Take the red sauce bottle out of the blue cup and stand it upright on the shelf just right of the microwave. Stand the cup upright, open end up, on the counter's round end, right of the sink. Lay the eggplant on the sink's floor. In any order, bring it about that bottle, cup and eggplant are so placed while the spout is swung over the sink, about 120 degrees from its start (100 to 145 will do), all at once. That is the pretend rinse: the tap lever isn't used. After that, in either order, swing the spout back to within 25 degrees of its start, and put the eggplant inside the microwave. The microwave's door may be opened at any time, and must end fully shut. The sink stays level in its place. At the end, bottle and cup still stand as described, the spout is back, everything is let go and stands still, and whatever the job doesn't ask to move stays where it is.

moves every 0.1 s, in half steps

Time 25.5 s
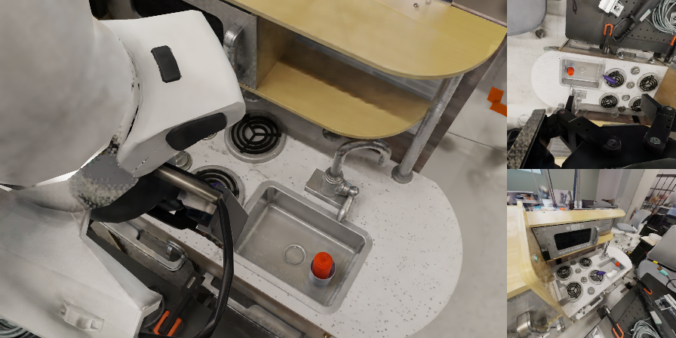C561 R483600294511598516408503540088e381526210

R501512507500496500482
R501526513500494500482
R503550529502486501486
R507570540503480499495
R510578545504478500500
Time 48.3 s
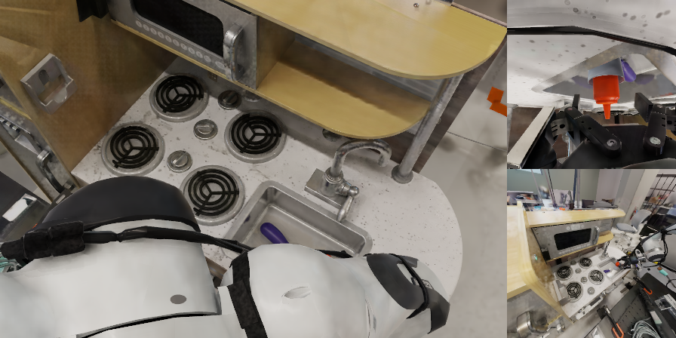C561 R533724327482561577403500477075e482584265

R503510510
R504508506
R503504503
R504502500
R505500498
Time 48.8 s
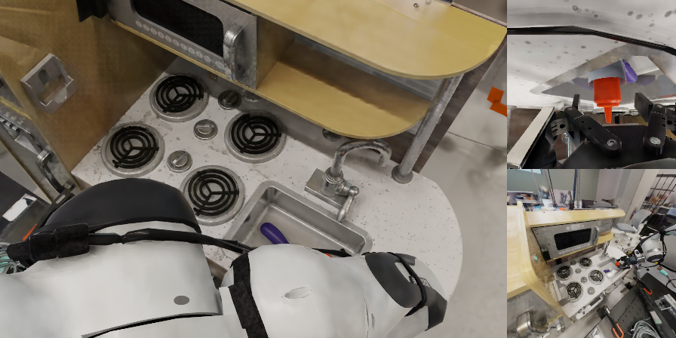C561 R533725328482560578403500477075e482586265

R505500498
R505500498
R503500499
hold
hold
hold
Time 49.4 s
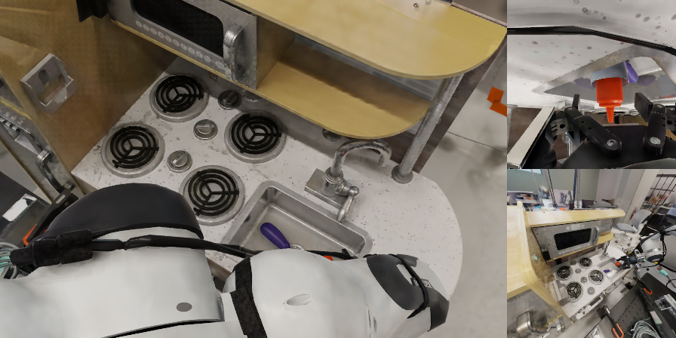C561 R534725328482560578403501476075e483586264

hold
hold
hold
R498500499499502502460
R498500499499502502460
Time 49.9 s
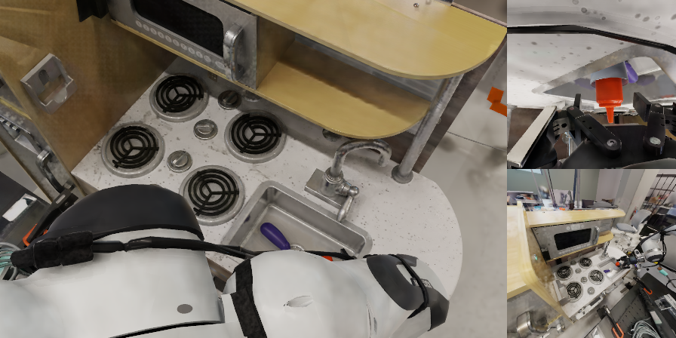C561 R534725328481560578403500477067e483586264

R498500499499500502460
R498500499500500500460
R498500499500500500460
R498500499500500500460
R498500499500500500465
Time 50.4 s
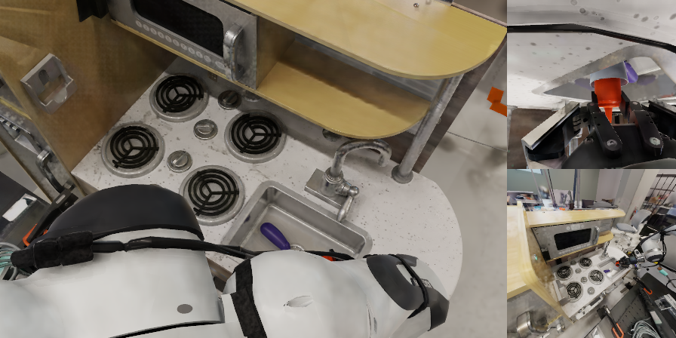C561 R534725328481560578403500477032e483586264

R498500499500500500467
R500500500500500500467
R500500500500500500467
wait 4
R498494499
R498488499
R496470498
R496454498
R495434496
R491420496
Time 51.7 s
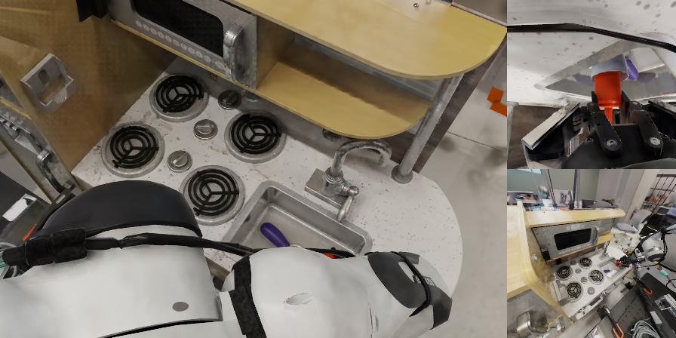C561 R534722328482560578403500477032e482583264

R487412495
R483410493e483414478
R482404497e481412479
R484400502
R487410505
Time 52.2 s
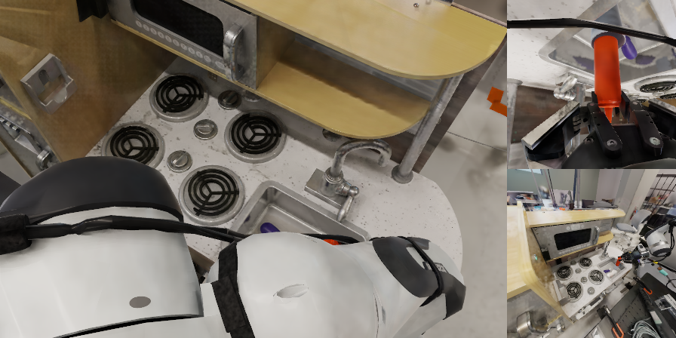C561 R535709329482559578403500477032e480573263

R488420508
R485442505
R483464499
R484478496
R485486494
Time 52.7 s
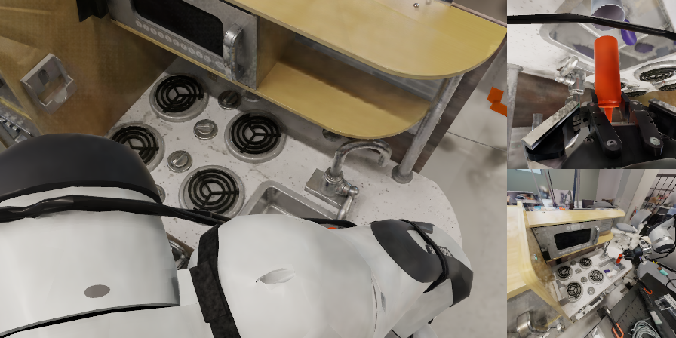C561 R534702330481559578403500477032e478567262

R489488495
R491488496
R493486495
R494488498
R496492498
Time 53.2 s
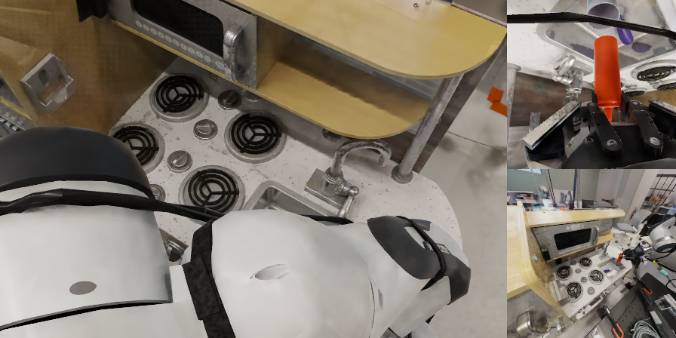C561 R533700330481560578403500477032e478565262

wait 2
R502504501
R503504499
R504504500
R504504500
R504504502
R504504502
R503504503
R503504503
R498492510500504500490
R494480515500508500490
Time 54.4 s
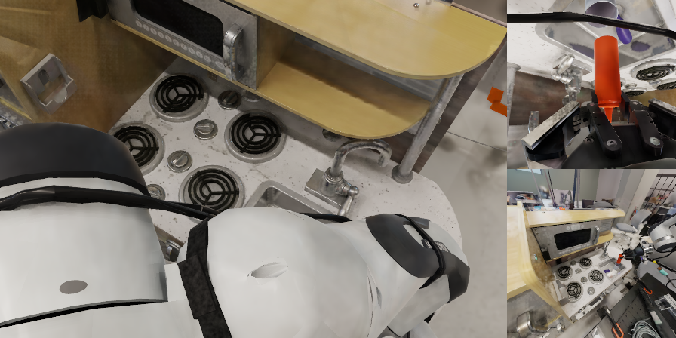C561 R533699330481560577403499477032e477563262

R482446534500520500490
R468414547500530500490
R452382558500538500490
R441362560498542499490
R433354557496544498490
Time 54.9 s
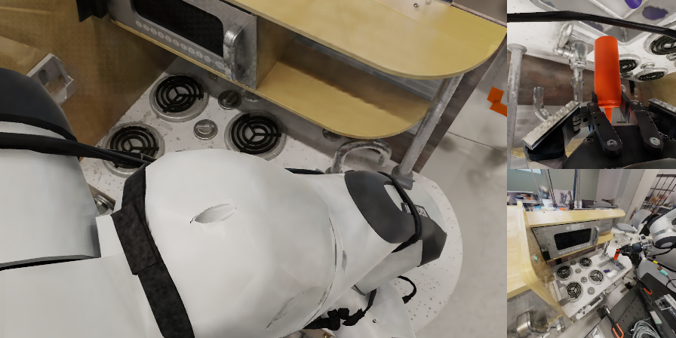C561 R530686342496559581400498497032e470552263

R429354553497544497490
R427358550495542496490
R429362547495542496490
R447366550495536496490
R463366552496532494490
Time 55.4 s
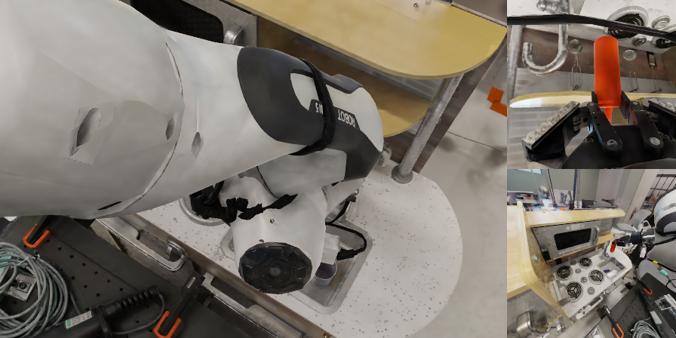C561 R520662356517560578403498523032e453534267

R491376559498526495490
R509384567499524497490
R522416572500518500490
R531444573502514501490
R527474556502510501490e502512533
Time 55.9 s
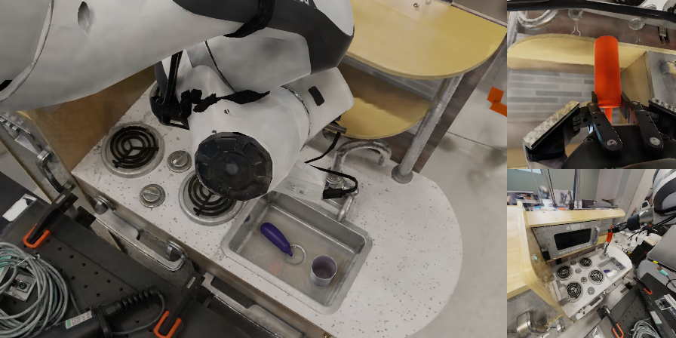C561 R521643368526561575405501532032e443528270

R527496550502508501490e513522536
R527510546501506503490
R527514544501506503490
R527514539
R525516534
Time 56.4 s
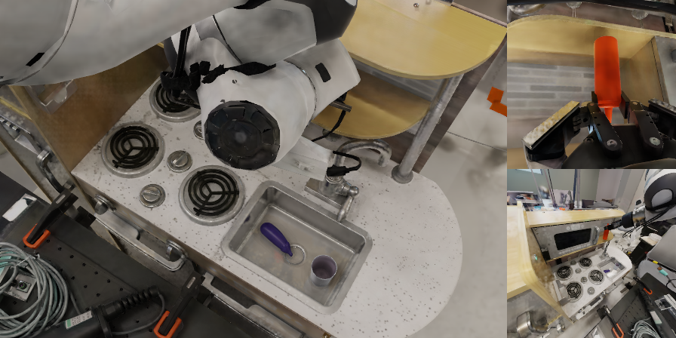C561 R523643375527560575406499534032e446531274

R523516529
R520516525
R518516525
R516514519
R514514519
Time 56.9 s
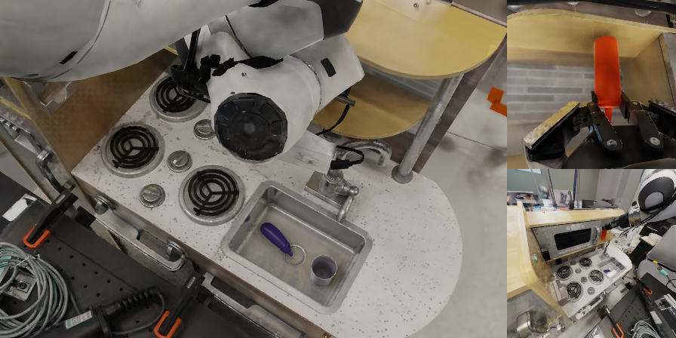C561 R525645379527560575406499534032e448534276

R513514516
R512512513
R511510509
R510506506
R508506506
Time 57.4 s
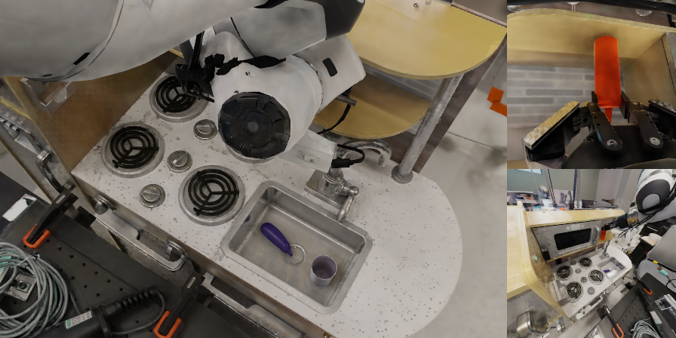C561 R525646380526560575406498534032e449535277

R508504506
R507504505
R506504507
R504502506
R503502503
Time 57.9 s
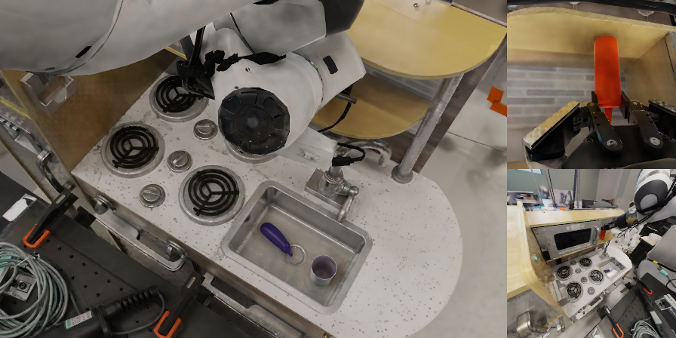C561 R526647381527560575406499535032e449536278

hold
hold
hold
hold
hold
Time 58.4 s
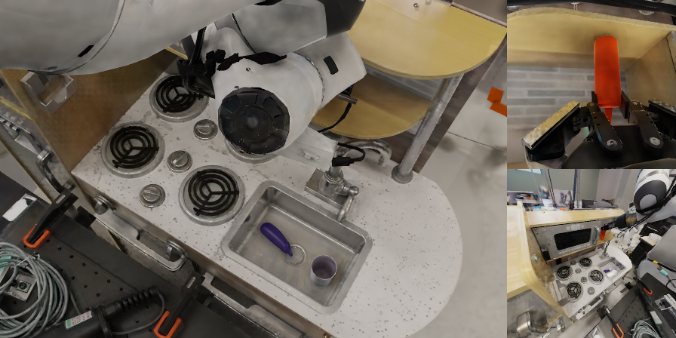C561 R527647381528560575407499536032e449536278

hold
R498498499501498498538
R498498499500500500538
R498498499500500500538
R498498499500500500530
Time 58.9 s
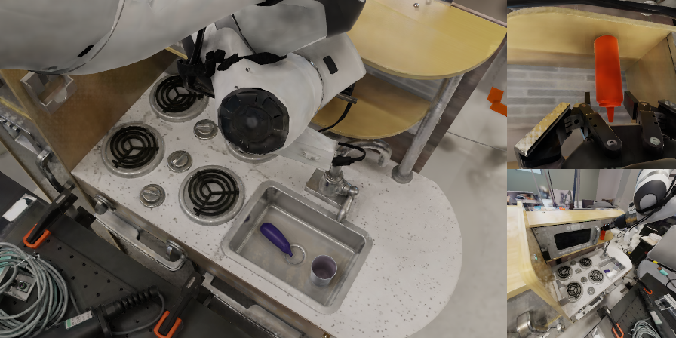C561 R526647381528560575406500535054e449536278

R498498499500500500521
R498498499500500500512
hold
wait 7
R497498492
R493498484
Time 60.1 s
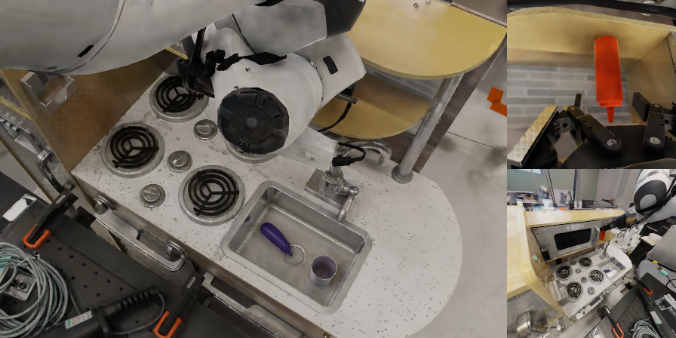C561 R526647381528560575406500535071e449535278

R485496462
R477496441
R468500420497496501500
R460504408497492501500
R464502429499490502500
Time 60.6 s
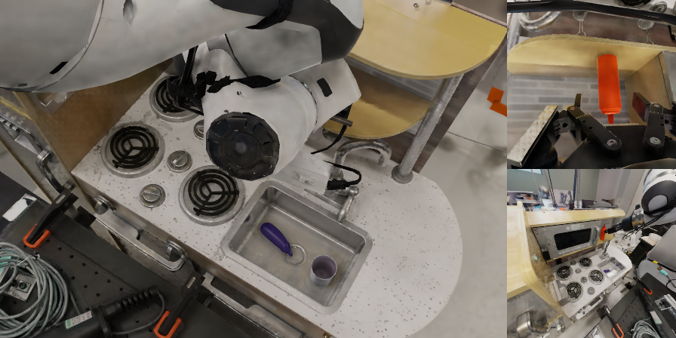C561 R524649370528563573407501536071e447532274

R460514429499486502513
R456524428497480503513
R454532427494478504510
R458542422491476505500
R461548421489476506500
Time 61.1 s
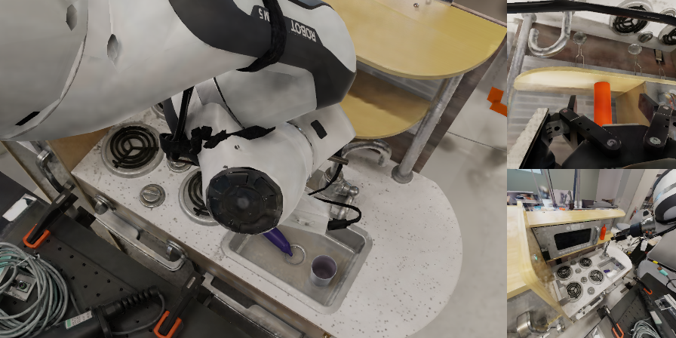C561 R520655357522567571404503526084e445529270

R464546429490478509500
R475554436486476507500
R483562441484474507500
R489560454486476507500
R498572462484476508500
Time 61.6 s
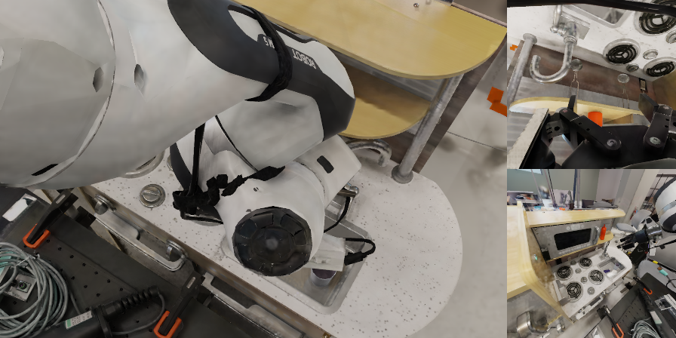C561 R518665345513574566401506512084e448531268

R507586468482474508500e542540524
R512584475482476506500e544544529
R522590479481476505500
R525596480477474504500
R524590484479476504500
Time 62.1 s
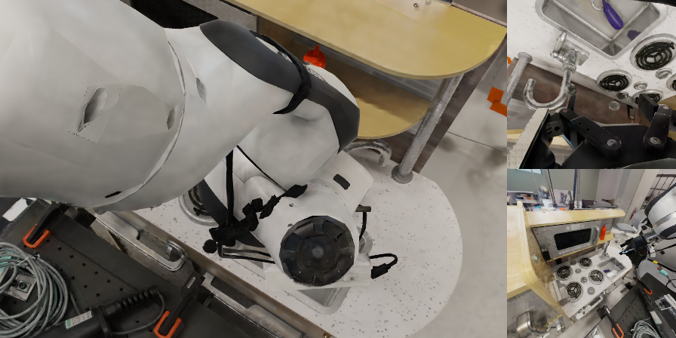C561 R520678338504582557401508494084e454537271

R527594483477476504500
R528598479475476503500
R526592478477478504500
R527598476475476503500
R528600475472476504500
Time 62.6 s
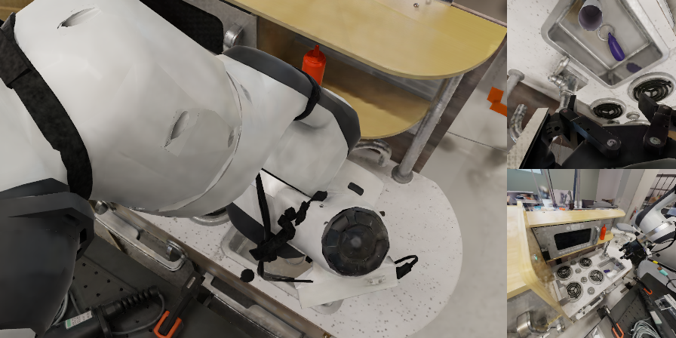C561 R525692333498589545403509478084e461546277

R525594476475478503500
R525598476474476505500
R527602472472476504500
R526594474474478505500
R523590475475480503500
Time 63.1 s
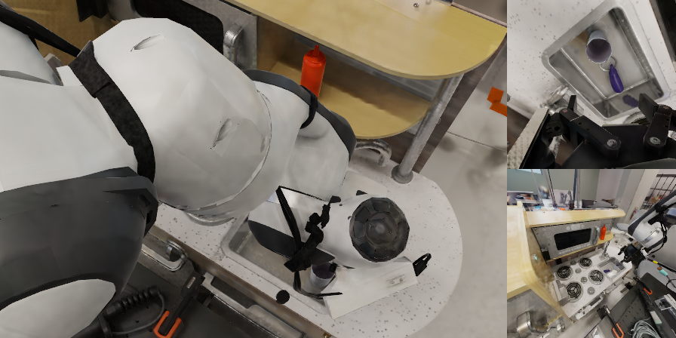C561 R530706328494595531408507462084e465557284

R520582478477482504500
R515572478479484504500
R513562479482486506500
R509552482485490505500
R507542483487492505500
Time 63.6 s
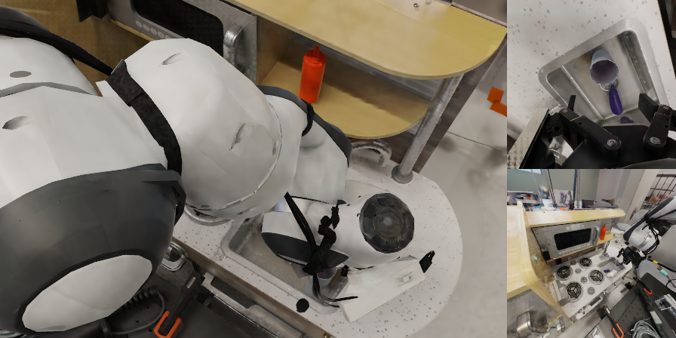C561 R534716326493597523412505452084e467565288

R504538484487494505500
R502534486487494505500
R502534486487496505500
R500534485487496505500
R498534484487496505500
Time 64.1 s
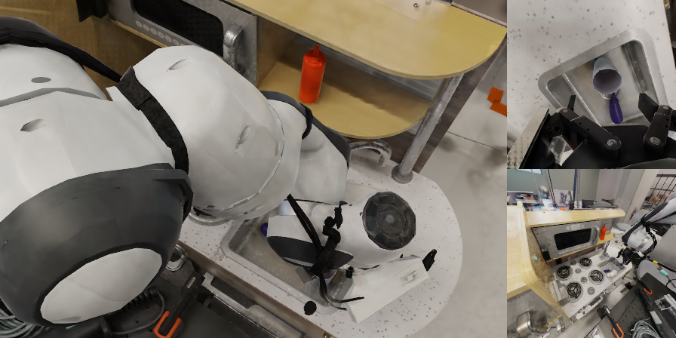C561 R535719325494598519414505449084e467569290

R497530486489498506500
R495524487491500507500
R494520489491500507500
R494516489491500507500
R492514488493500508500
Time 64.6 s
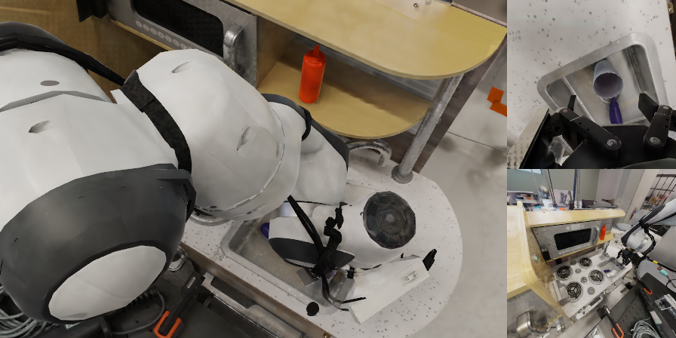C561 R536721324493598518415504447084e468570291

R492514488493502508500
R493514491493502506500
R496510494494502504500
R499506497
hold
